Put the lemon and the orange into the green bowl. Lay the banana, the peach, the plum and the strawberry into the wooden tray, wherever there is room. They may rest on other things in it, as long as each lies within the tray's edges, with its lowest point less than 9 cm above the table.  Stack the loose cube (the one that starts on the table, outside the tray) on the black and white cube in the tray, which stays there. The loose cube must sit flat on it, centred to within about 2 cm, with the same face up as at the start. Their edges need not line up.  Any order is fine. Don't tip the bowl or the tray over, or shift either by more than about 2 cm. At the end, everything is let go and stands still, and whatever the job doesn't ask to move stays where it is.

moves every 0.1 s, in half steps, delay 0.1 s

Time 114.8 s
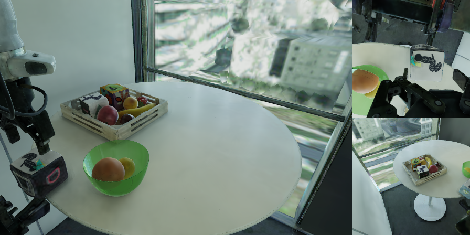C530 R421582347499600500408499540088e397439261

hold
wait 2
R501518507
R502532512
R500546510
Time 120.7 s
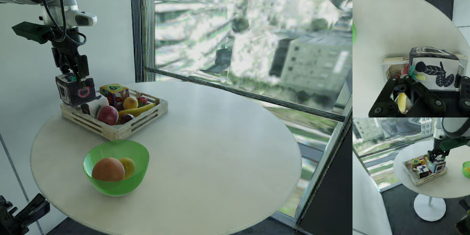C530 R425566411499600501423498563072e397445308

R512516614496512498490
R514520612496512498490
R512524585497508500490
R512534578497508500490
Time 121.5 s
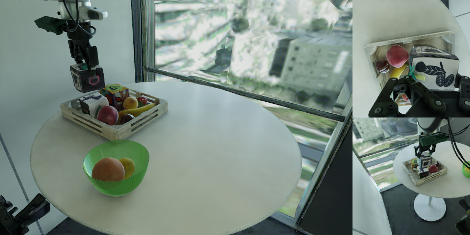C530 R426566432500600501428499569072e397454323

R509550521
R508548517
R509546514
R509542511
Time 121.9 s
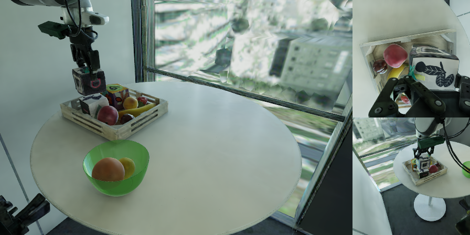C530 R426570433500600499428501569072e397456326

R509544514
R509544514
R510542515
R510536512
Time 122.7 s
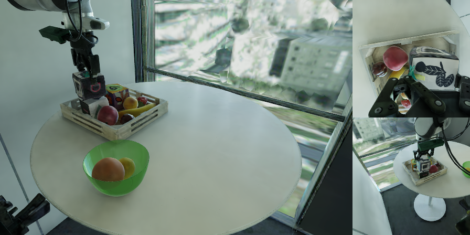C530 R426573432500600498428501569072e397457327

R510524512504502499516
R510524512504502499516
R510524512504502499510
R508524509
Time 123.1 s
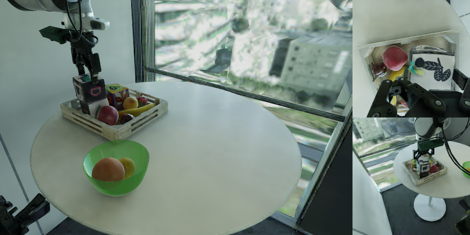C530 R427573433500600499428501570088e398458328

R507520505
R503514503
R501506502
hold
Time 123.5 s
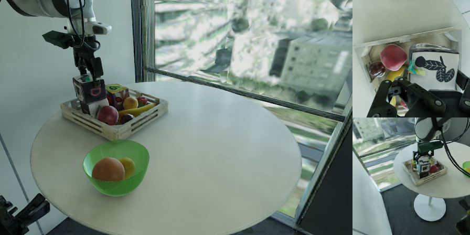C530 R427577434500600500429500570088e399459329

R500494500
R502494499
R502494499
R502494499
R502494499
R500496497
R500496497
R499498496
R499498496
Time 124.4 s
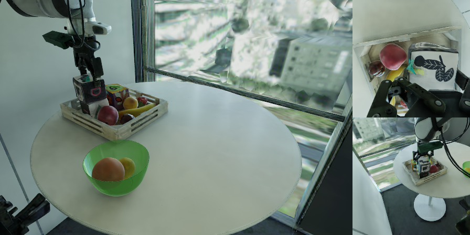C530 R427576434500600500429500570088e399459329

R499498496
R499498496
R499498496
R499500496
R499500496
R499500496
R499500496
R499500496
R499500496
R499500496
R499500496
hold
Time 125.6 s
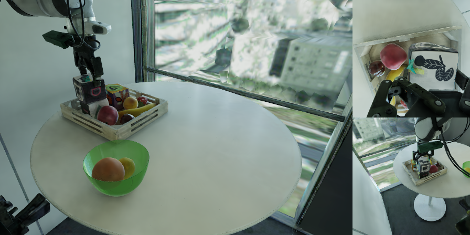C530 R427576434500600500429500570088e399459329

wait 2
R499496496
R499490493
R498482491
R498476491
R498468494
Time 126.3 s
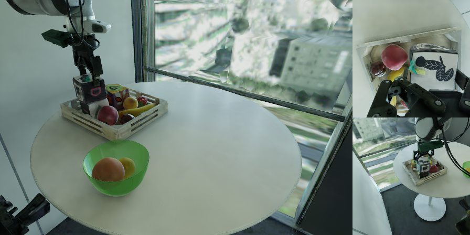C530 R427574433500600499429500570088e398458328

R499464496
R499454498
R500448500
R501432502
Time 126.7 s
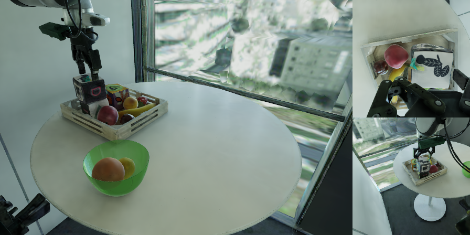C530 R427568432500600499429500570088e398455325

R501420504
R502424512
R504432517
R505460519
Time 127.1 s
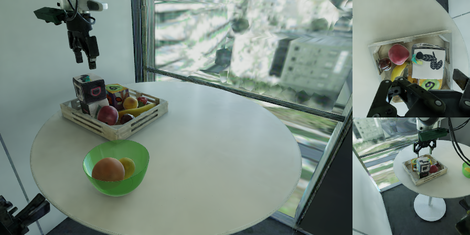C530 R427557431500600500429500570088e398453321

R507482518
R505498516
R507504515
R505504516
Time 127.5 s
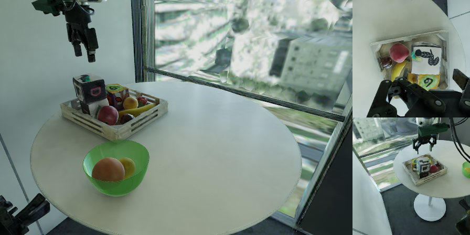C530 R427554432500600500429500570088e398452320

R505504516
R504506515
R503506510
R501504507
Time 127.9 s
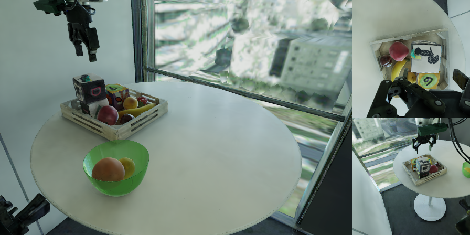C530 R427555433500600500429500570088e398453321

hold
hold
hold
R497498497
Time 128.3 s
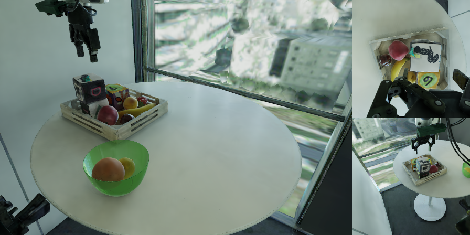C530 R428555434500600499429501570088e398453322

R497498497
R497500497
R497500497
R499500496
hold
hold
R499500496
R497500497
R497500497
R497500497
R497500497
R497500497
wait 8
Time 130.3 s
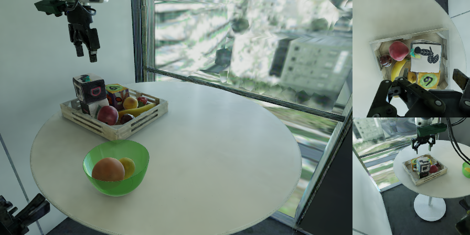C530 R427555433500600499429501570088e398453322

hold
hold
hold
hold
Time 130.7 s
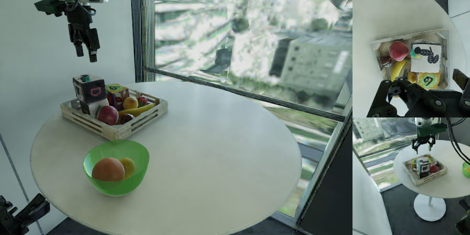C530 R427555433500600499429501570088e398453322

done
